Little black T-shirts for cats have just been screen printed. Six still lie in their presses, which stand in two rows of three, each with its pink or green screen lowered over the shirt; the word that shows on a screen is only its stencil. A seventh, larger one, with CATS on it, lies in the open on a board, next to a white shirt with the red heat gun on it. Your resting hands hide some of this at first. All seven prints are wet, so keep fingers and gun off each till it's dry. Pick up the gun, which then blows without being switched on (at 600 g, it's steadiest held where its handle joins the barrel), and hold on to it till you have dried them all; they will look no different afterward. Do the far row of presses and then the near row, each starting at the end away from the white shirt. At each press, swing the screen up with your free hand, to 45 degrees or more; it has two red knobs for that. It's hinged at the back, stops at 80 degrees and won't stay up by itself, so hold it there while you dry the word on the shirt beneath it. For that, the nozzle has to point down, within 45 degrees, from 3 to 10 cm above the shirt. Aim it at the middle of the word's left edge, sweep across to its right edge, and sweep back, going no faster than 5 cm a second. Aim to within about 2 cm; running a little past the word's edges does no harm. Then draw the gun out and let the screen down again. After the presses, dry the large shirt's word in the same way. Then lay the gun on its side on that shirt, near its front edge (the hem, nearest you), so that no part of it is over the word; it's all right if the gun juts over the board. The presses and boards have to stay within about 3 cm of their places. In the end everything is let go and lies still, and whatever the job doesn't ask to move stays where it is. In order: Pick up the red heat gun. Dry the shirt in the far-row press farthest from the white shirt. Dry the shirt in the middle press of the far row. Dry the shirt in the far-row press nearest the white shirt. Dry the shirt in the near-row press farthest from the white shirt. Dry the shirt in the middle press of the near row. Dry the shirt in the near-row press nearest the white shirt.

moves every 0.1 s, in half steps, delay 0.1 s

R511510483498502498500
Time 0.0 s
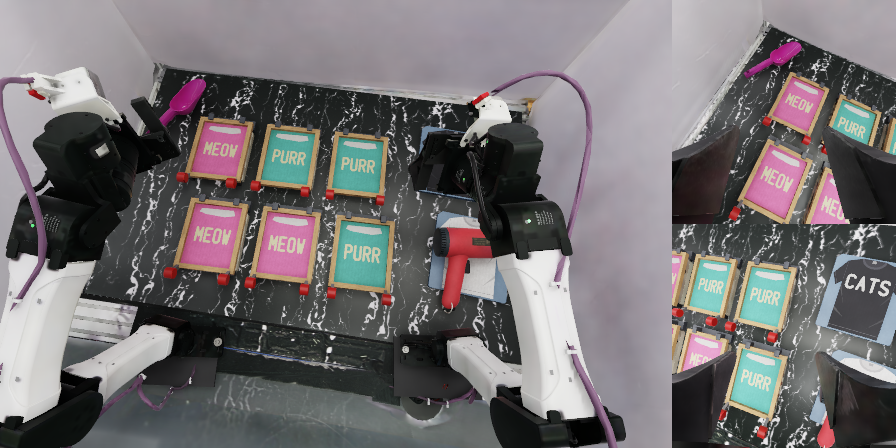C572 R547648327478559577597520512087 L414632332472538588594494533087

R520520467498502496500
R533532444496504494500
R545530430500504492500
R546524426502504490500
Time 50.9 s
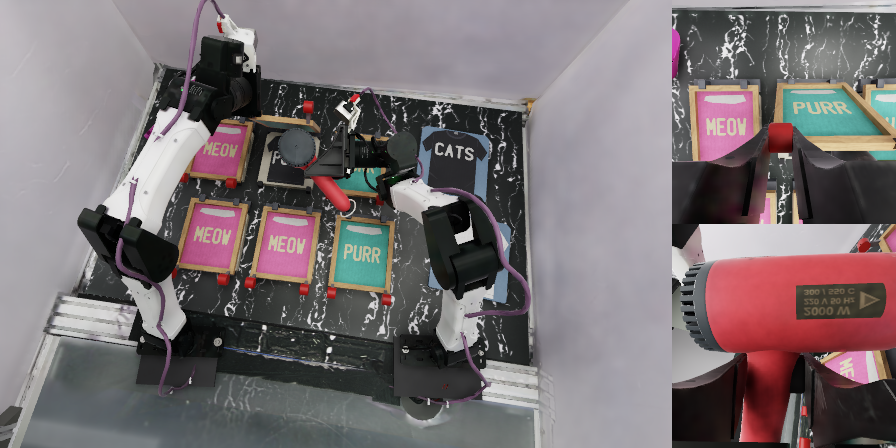C572 R485663331400492497491593536053 L454665375509568573599500489020

R526508501486496495490 L500498506
R522508499488496495490 L500498506
R518508497488496495490 L500498506
R514508495488496497490 L502498506
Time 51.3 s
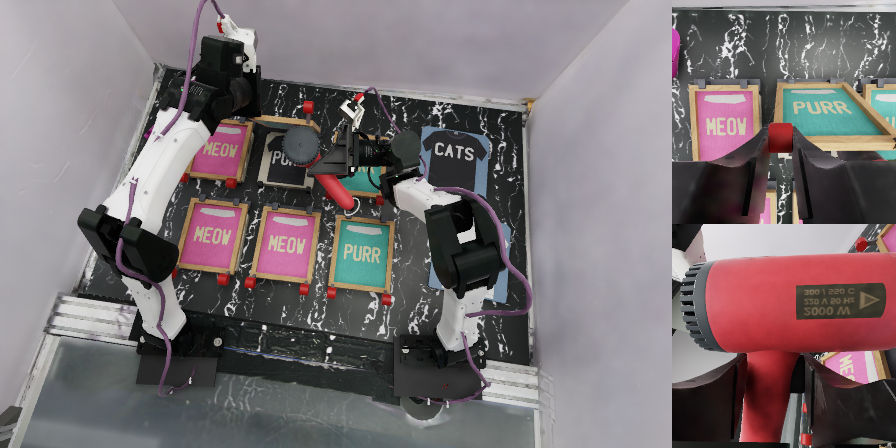C572 R487663332400492497492593535053 L454665375509568573599500489020

R512508495488494497490 L500498506
R512508495490496496490 L500498506
R512510497490496496490 L500500504
R508510500492498496490
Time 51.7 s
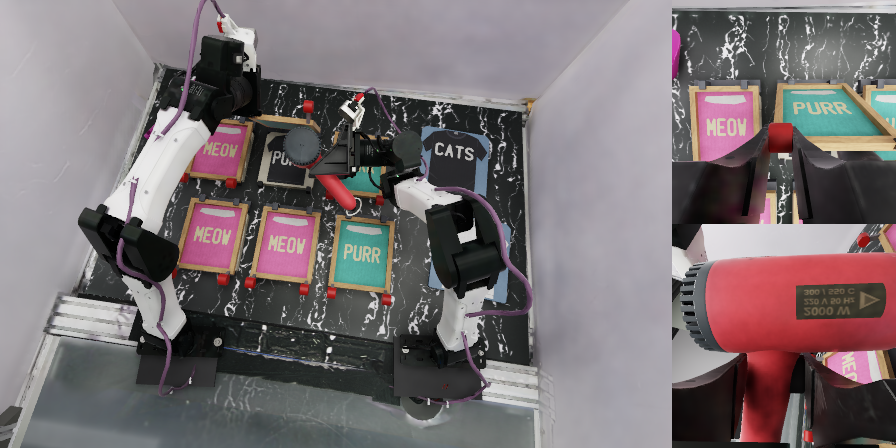C572 R487663331400492496492594533053 L454665375508568573599500489020

R504508500494498496490
R500508498
R498508498
R498506500
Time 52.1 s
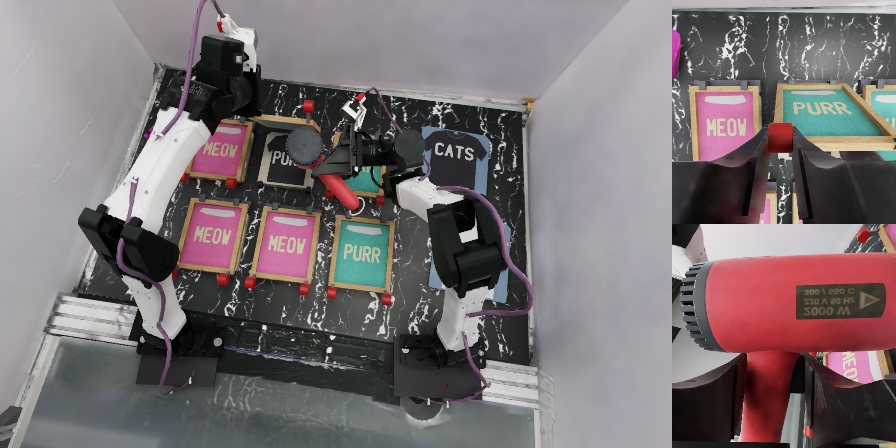C572 R489664331400493495492595532053 L454665375508568573599500489020

R498506500
R498504500
hold
hold
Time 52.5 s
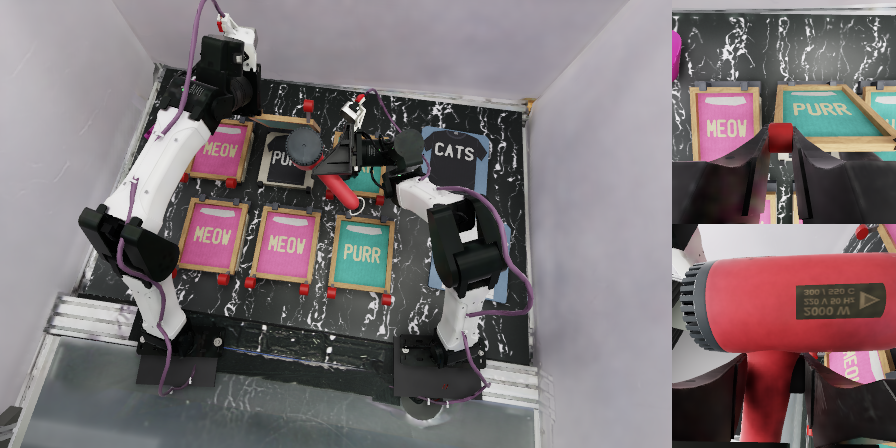C572 R488664331400494495493595530053 L454665376508567573599500489020

hold
hold
hold
R494498496502502502490 L500500500
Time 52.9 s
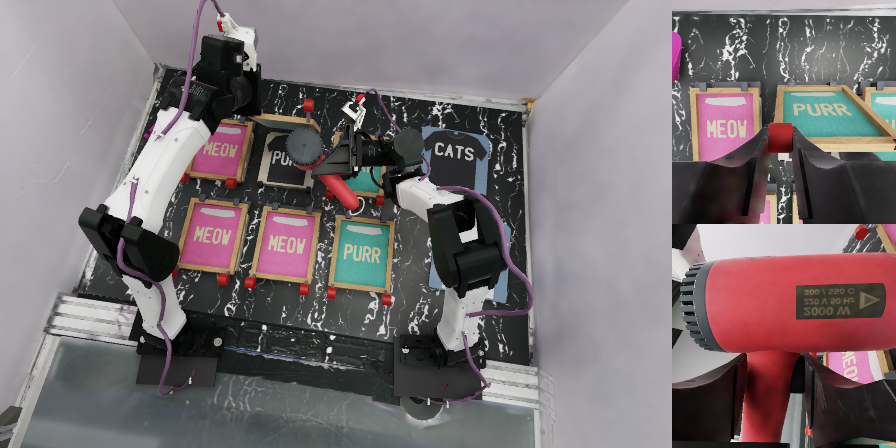C572 R488664331400494495493595530053 L454665376508567574599500489020

R488498495504502502490
R484498495506502504490
R480496493508502504490
R476496493508502504490
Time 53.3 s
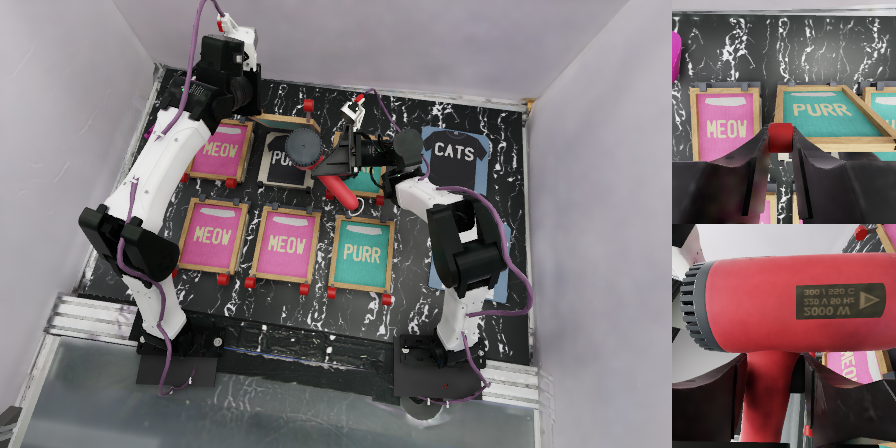C572 R488665331400494495493595531053 L454665376508567574599500489020

R474494493508502504490
R476494495508504506490
R476494497508504506490
R476492497508506506490
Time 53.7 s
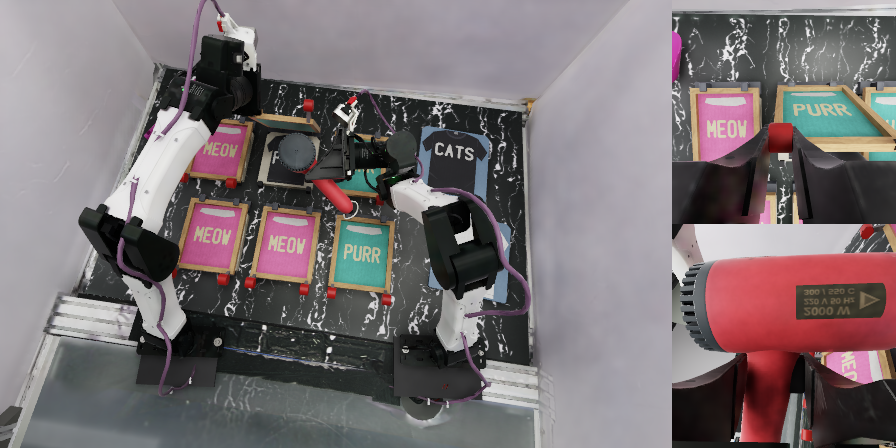C572 R485665329400494493492594534053 L454665376508567574599500489020

R476492497508506506490
R476492497508506506490
R476492497508504506490
R476492495508504504490
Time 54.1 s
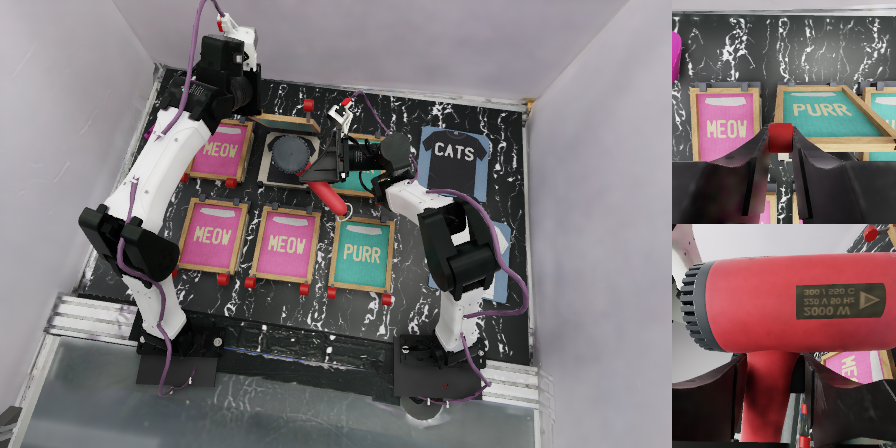C572 R482665328401493492491592537053 L454665376508567574599500489020

R476492495508504504490
R476492495510506506490
R476490495510506506490
R476488495510506506490
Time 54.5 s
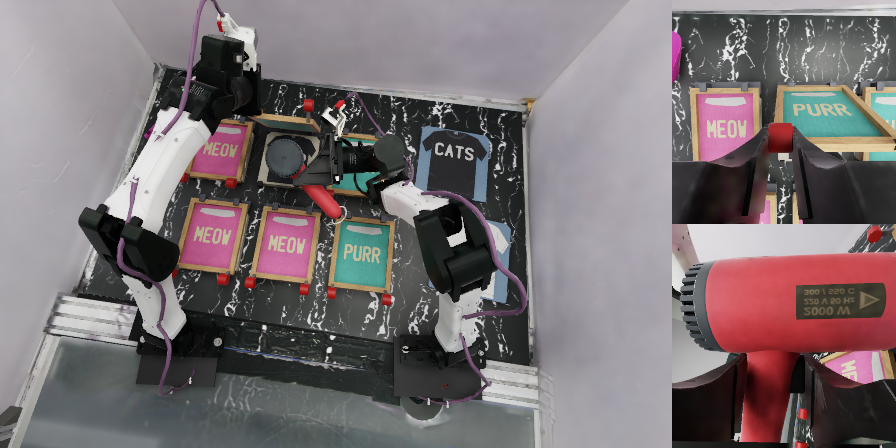C572 R479665326401493491490592539053 L454665376508567574599500489020

R476488495510504506490
R476488493508504506490
R476486493510504506490
R476486493510504506490
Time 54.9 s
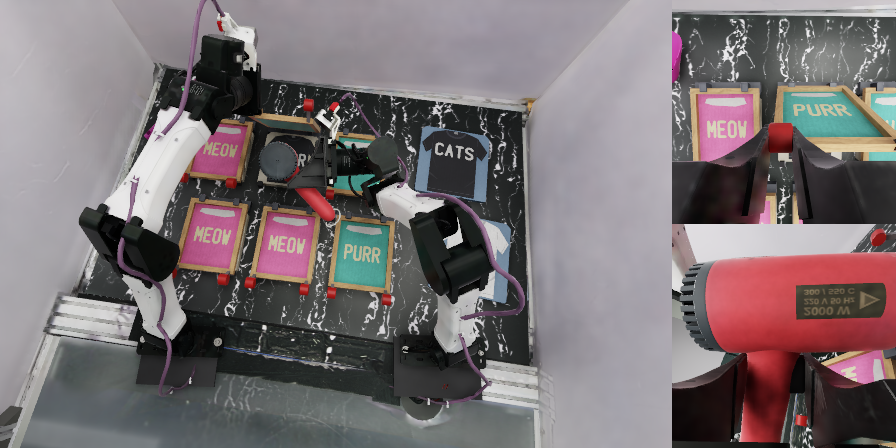C572 R475665325401492491489590542053 L454665376508567574599500489020

R478486493510504506490
R478484493510504506490
R478484493510504506490
R478482491512504505490
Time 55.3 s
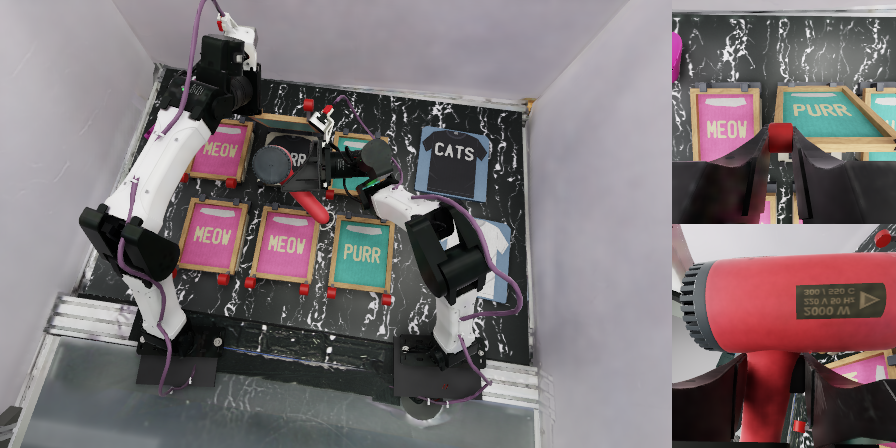C572 R472665323401492491488589544053 L454665376508567574599500489020

R476482491512504507490
R477480489512504507490
R477478489514504507490
R477478489514504507490
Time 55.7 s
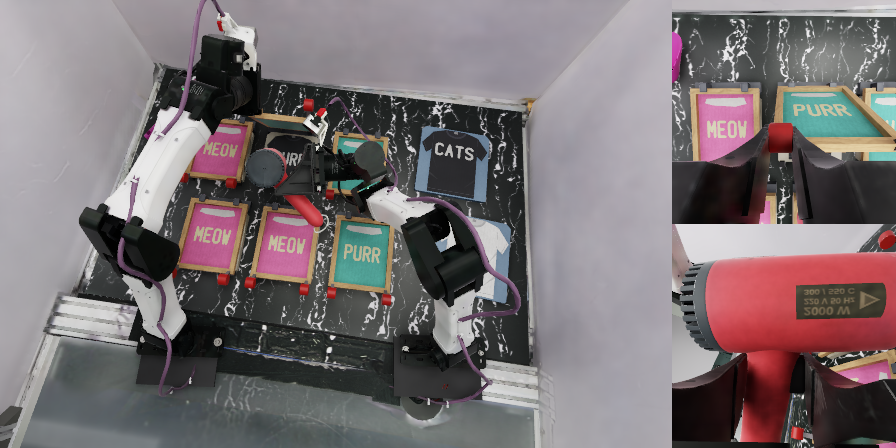C572 R469666322401491490488588546053 L454665376508567574599500489020

R477478489514502507490
R477478487514502507490
R477480487516502507490
R506470490514506507490 L498498500
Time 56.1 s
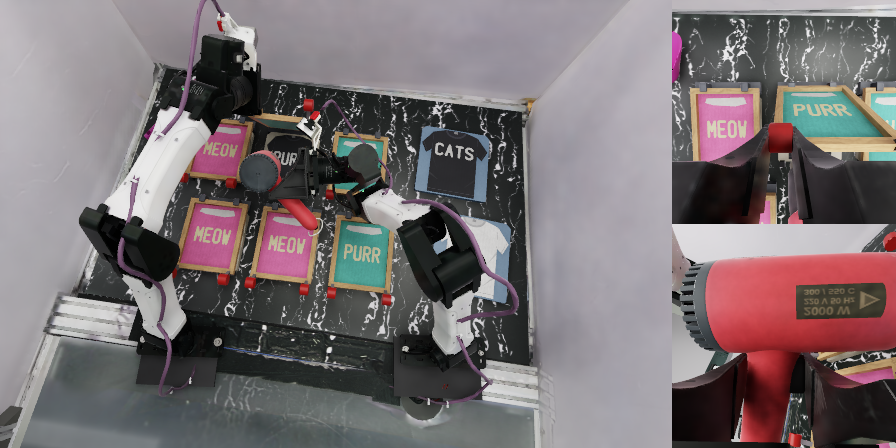C572 R466666320401491489487587548053 L454665376508567574599500489020

R536460494514508507490 L498496502
R568450497512512505490
R590432496514514507490
R586418494518512509490
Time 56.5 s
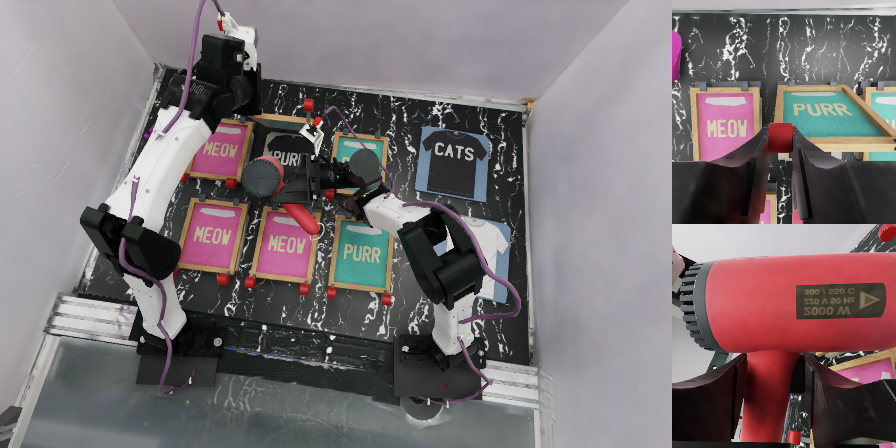C572 R469669319401493493490588547053 L454665376508568573599500489020

R585412486522508509490
R585422474518504507490
R577440468514502505490
R582450464512502503490 L499504484504500500500
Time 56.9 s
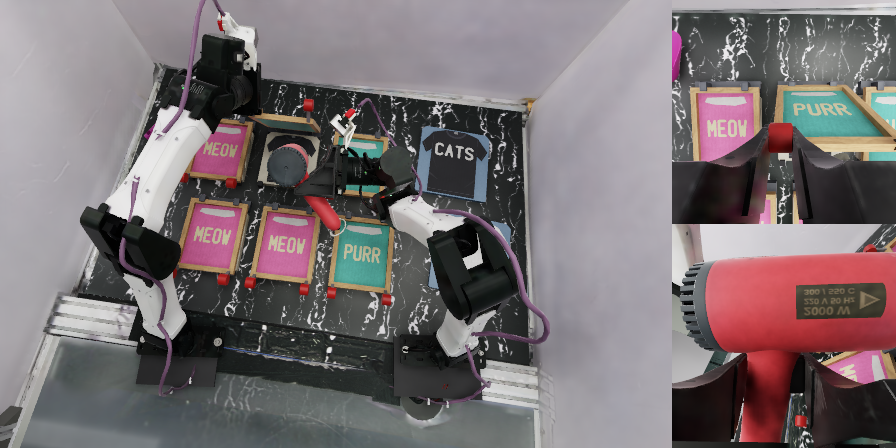C572 R482661321400492501494586550053 L454665376508568573599500489020

R589454468512506501490 L496510468
R574458466512504501490 L496514464
R567458469512504503490 L491526444
R559462473512502503490 L491536434504498500500
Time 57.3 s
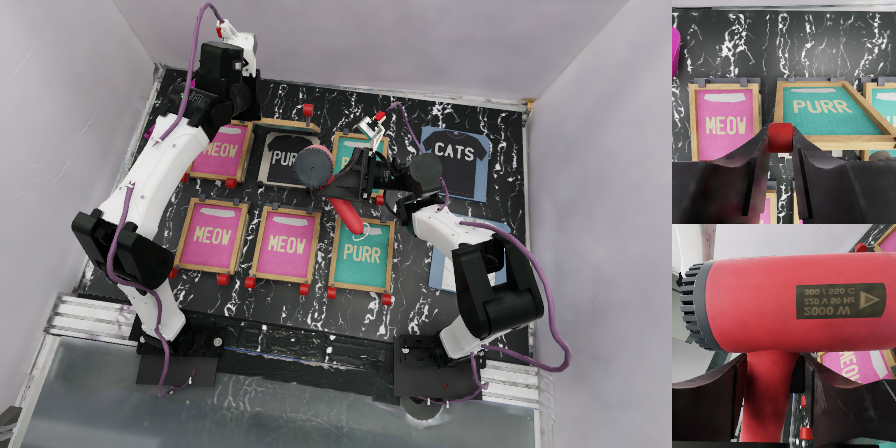C572 R494658319400493507497586550053 L454666373509567574599500489020

R553472473508502502490 L488544424
R553474475508504502490 L488554422
R551472480510506502490 L489556432506498500500
R543470478510504502490 L489556438506498500500
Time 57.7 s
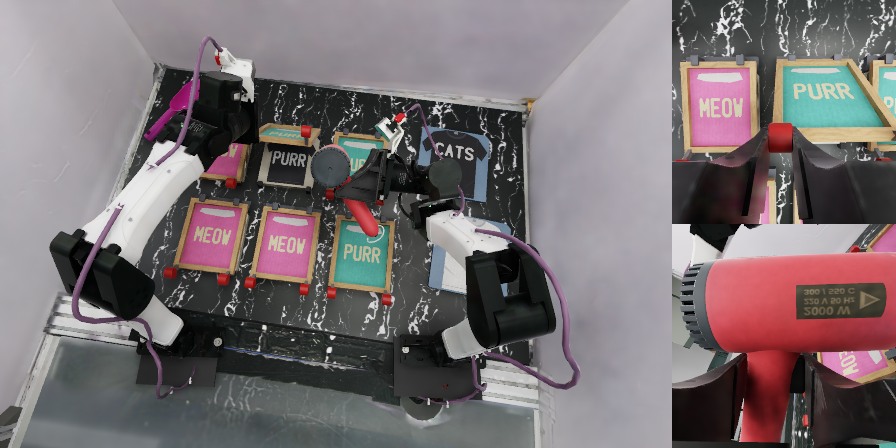C572 R502657318401493510499587550053 L452672362509566574599500488020

R541472480510504502490 L491564440506498500500
R539476480510504502490 L491570444508498500500
R537480480508504502490 L491570448508498500500
R535482480508504502490 L492578454506498500500
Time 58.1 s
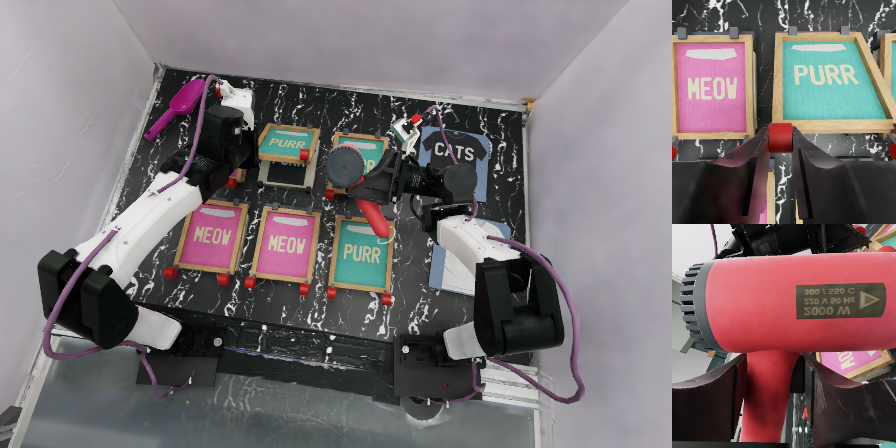C572 R507656318401493514501586550053 L451681352509565575599500488020

R533480480508504502490 L494576462508498500500
R529480481510504502490 L494574468510498500500
R521480481510504502490 L495554480510498500500
R519480483510504502490 L498542490510498498500
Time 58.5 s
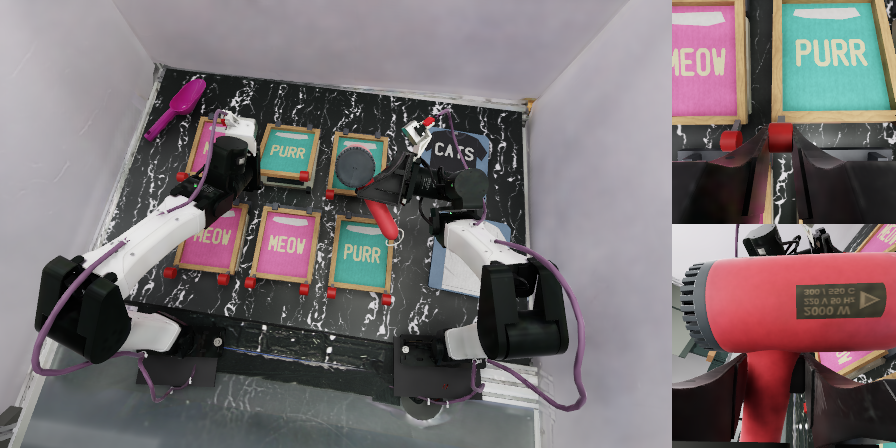C572 R512656318402493518503586550053 L451694345509566575599500488020

R517482483508502502490 L498530496512498497500
R519484485508502502490 L498534496512498497500
R519484485508502500490 L498532496512498497500
R515486483508502500490 L498528498510498498500
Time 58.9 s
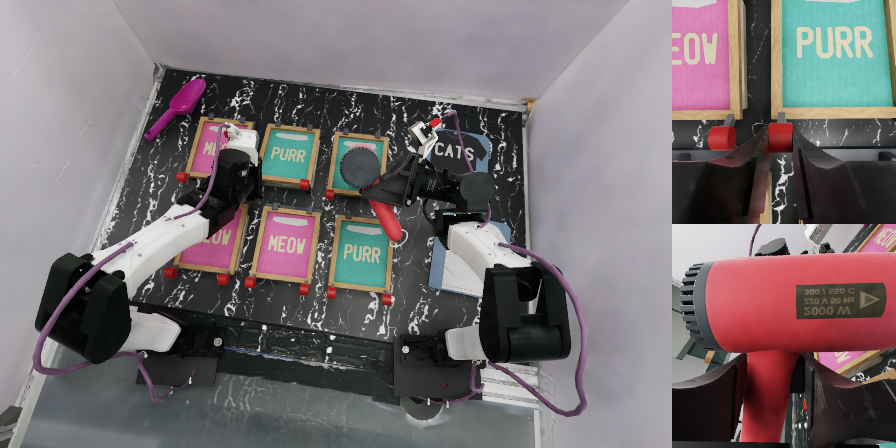C572 R514655317402493519504586551053 L450699343509565576599500488020

R513486483506502500490 L498526498508498500500
R509486486506502502490 L498522500508498500500
R511490487 L498524500506498500500
R515492487504504502490 L498528498506498500500
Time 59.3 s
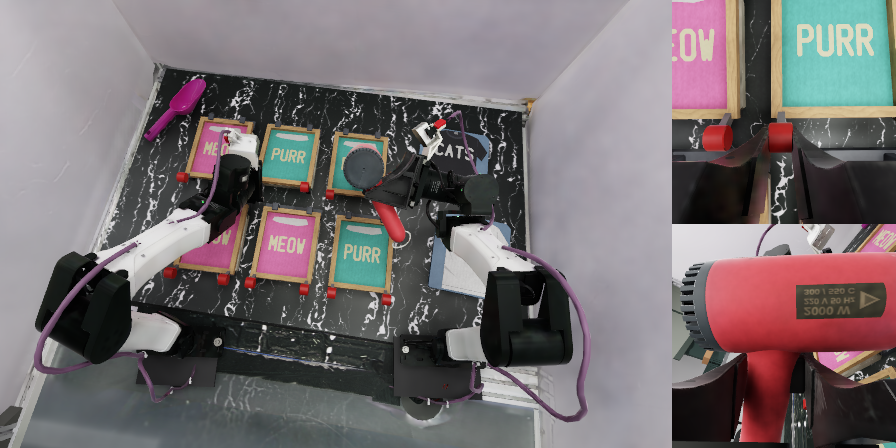C572 R515655317402493520504585552053 L450701342509564577599500488020

R517490487504504500490 L498530498506498500500
R515490487 L498528500506498500500
R511486487506502500490 L498522500506498500528
R507488488 L498514502506498500528
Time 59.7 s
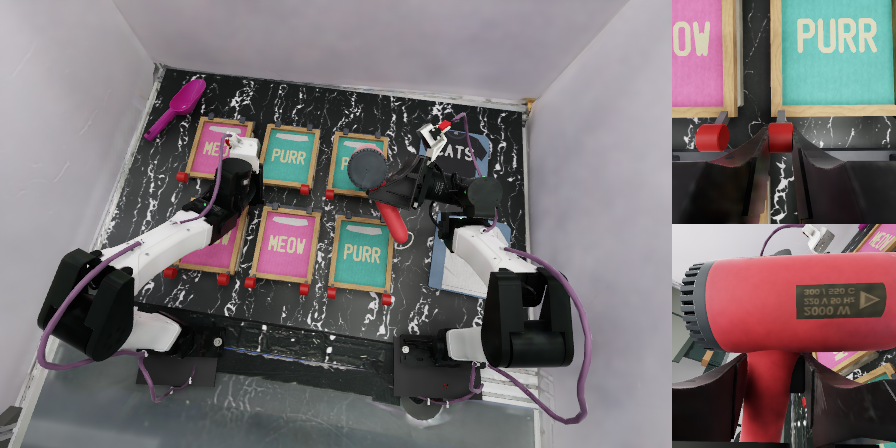C572 R517655317403493521505585552053 L450703342509563577599500489023

R506492490 L498514498504498500521
R506494490 L494522490
R506494490 L493526486
R504492492 L493528484
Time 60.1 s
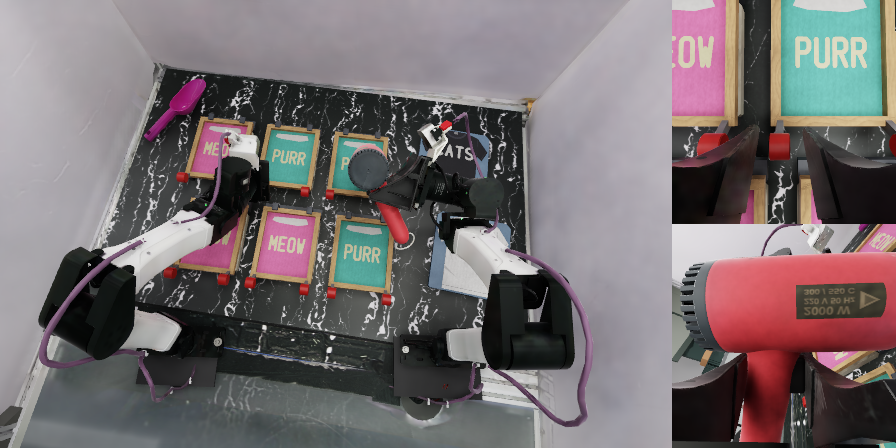C572 R517655316403493521505585552053 L451702344509560580599499489047

R502492494 L493524484
R500494496 L498514490
L500502496
hold
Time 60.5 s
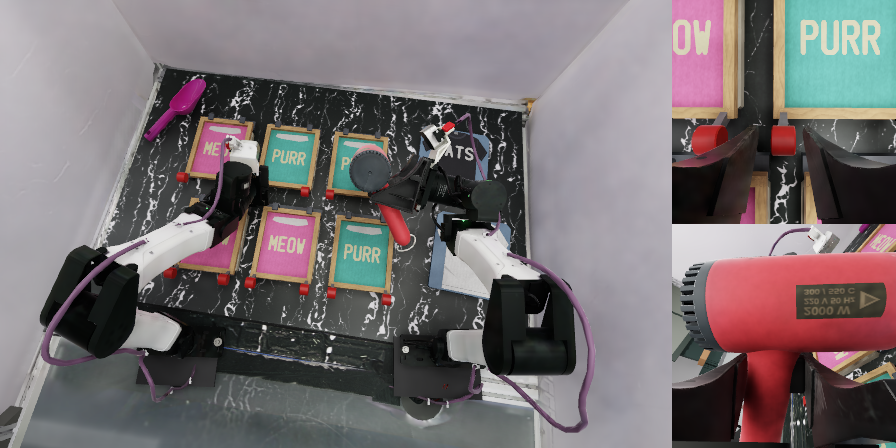C572 R518654315403493522505584554053 L450705342508562578599500490047

hold
hold
R504500502 L500470490
R510500500500504500490 L499442480
R514502499 L499414470
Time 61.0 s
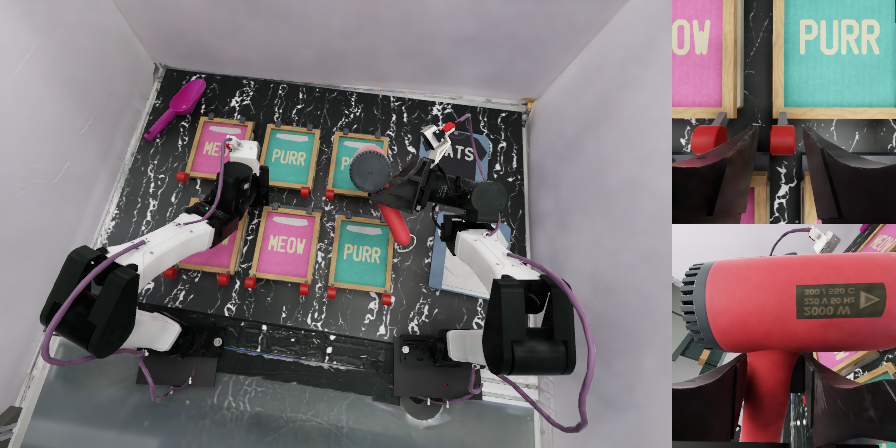C572 R518653315403492522505584554053 L450705342508562578599500489047

R512502499 L499416476
R512498499500504500490 L509406488504498498500
R514498497 L518408493504498498500
R518498495500506500490 L524404491
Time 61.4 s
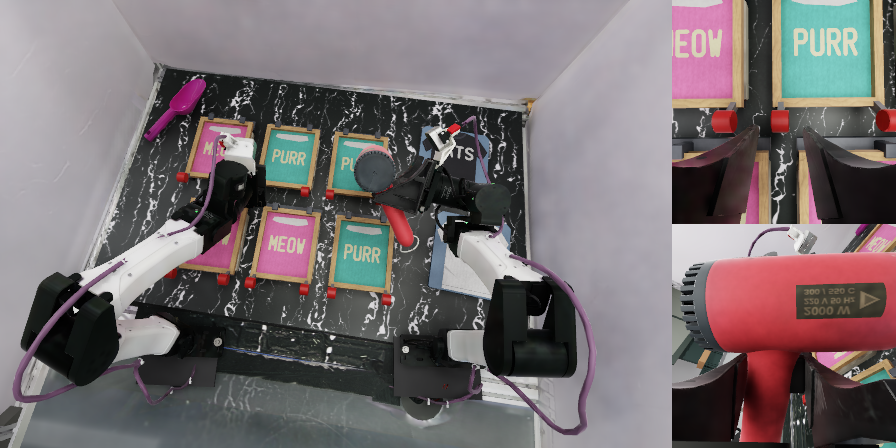C572 R520654315403492524506584553053 L451695338509561579599500488047

R522498497500506500490 L545416486504498498500
R522498497500508500490 L561432481506496498500
R520498497502508500490 L577454476506496498500
R514500497 L553472483502494498500
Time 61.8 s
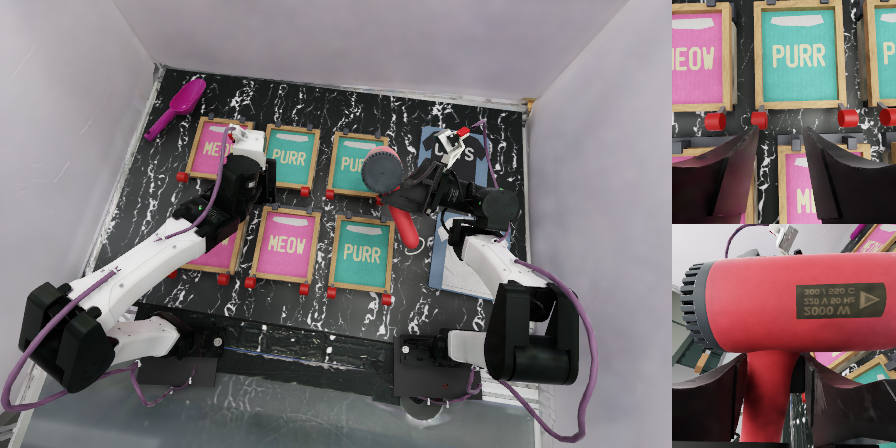C572 R523654314404492527508584553053 L458685337511559580599500487047

R514500497500506500490 L552484493502492500500
R516500499 L554494495502490500500
R520500499500508500490 L572496495504490500500
R516500501 L560492493504494498500
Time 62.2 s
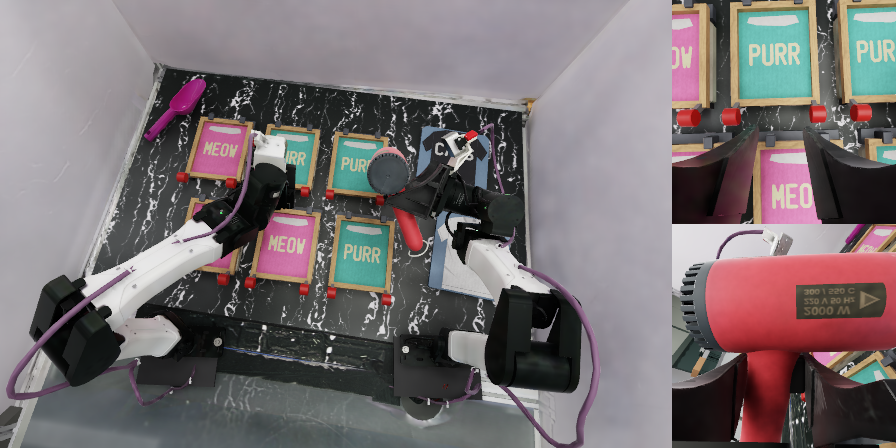C572 R526653314405492530510584554053 L470684333511558581599501486047

R516500499500506500490 L558494499506492496500
R516500499500506500490 L558498501508490496500
R518502499498508500490 L574502506510490496500
R514502501498506502490 L566498505508494496500
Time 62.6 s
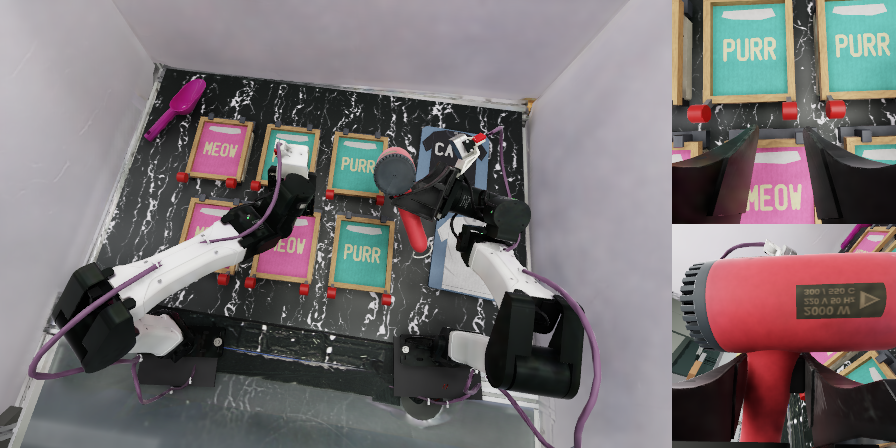C572 R529653313406492533512583554053 L480688331510557581599502486047

R514500499498506502490 L563504511510492494500
R514502501 L557510521512490491500
R518504501496506500490 L563516527514490491500
R514504503496506500490 L555514521512494493500
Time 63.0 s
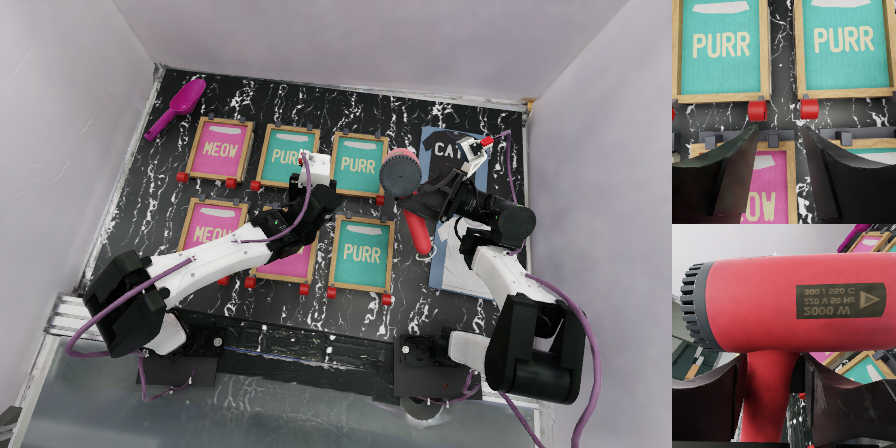C572 R531653313407492535514583554053 L490693330510556582599503487047

R510502504496506502490 L539514524510494492500
R506504504496504502490 L526504531512494489500
R506506504494504502490 L520502535512494489500
R508506506494504502490 L516508531510494492500
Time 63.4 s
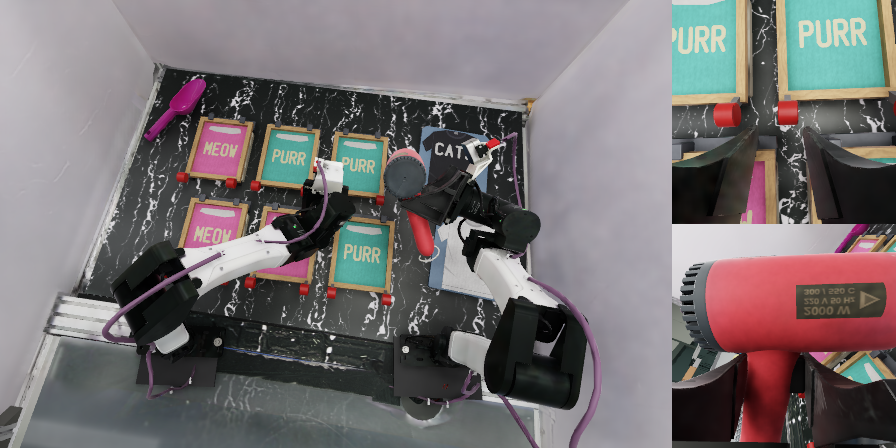C572 R533652312407492537515582555053 L496700331510554584599502486047

R508504506496504502490 L509510528508494496500
R506504506 L505508526506494498500
R504504506 L501508524506496498500
R504504506 L499506522504496498500
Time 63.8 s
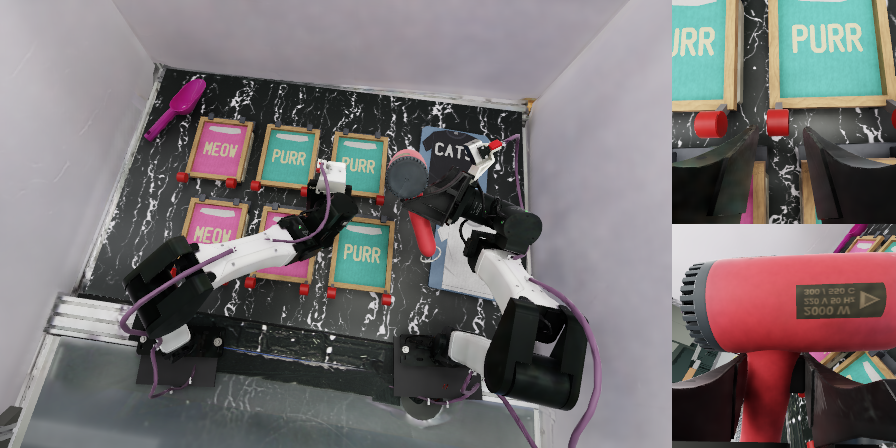C572 R533652312408492538515582555053 L498703333511552585599500487047

R504504506494504502490 L499506522504496498500
R504506508494504502490 L497512520
R504506508494504502490 L495512518
R502504508494504502490 L493508514
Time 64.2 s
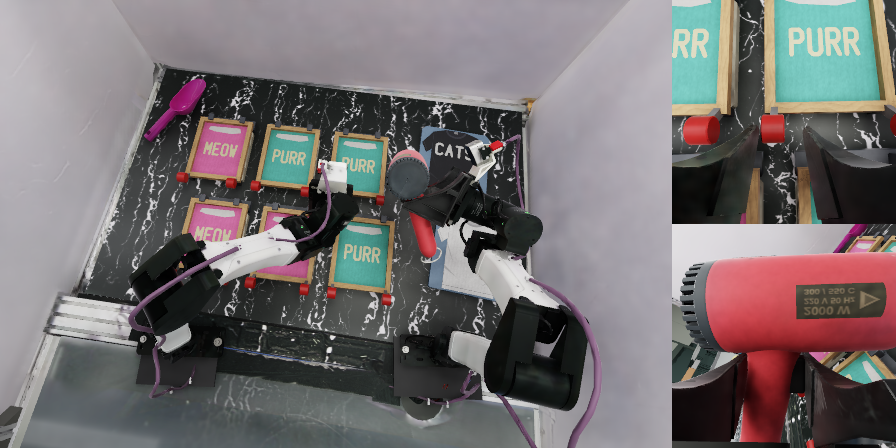C572 R534652311408492538515582555053 L499704334512551585599499487047

R502504508 L491500514
R502502506 L491496514
R502500506 L491496512
R502498504 L491498512
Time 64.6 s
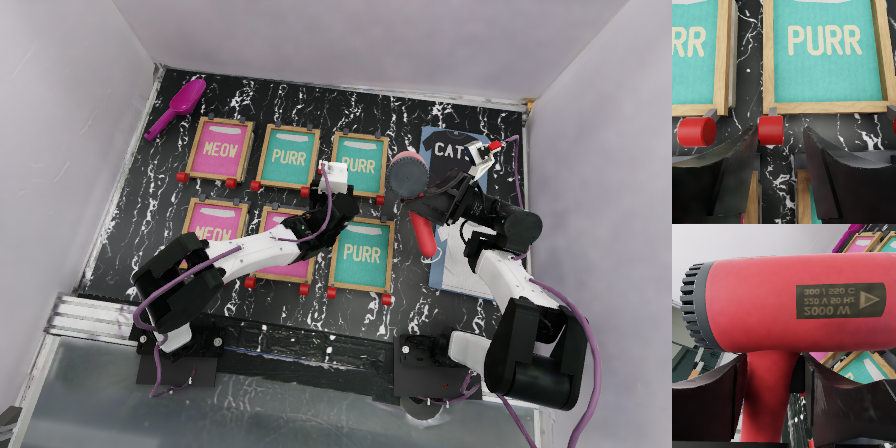C572 R534653312408493538515584552053 L500705335512550586599498487047

R500496504 L490498510
R500494502 L494498508
R500494502 L498498504
hold
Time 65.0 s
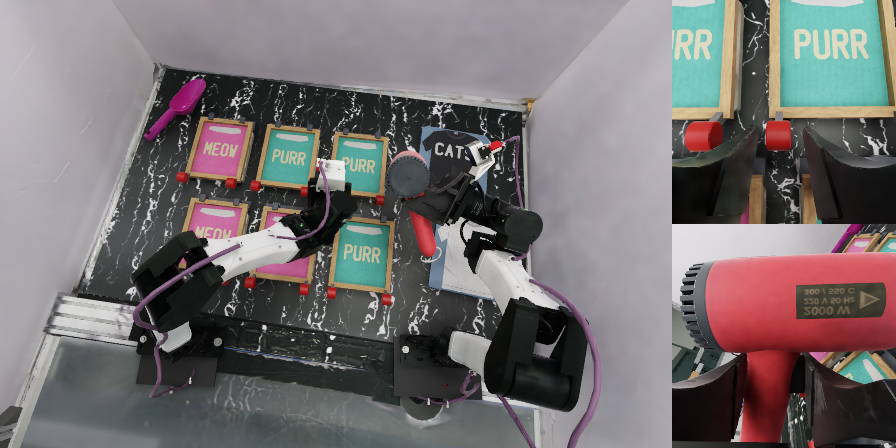C572 R534653312408493539516584552053 L498705336510550586599499488047

hold
L502496502
L502496502
L502496502
L502496502
hold
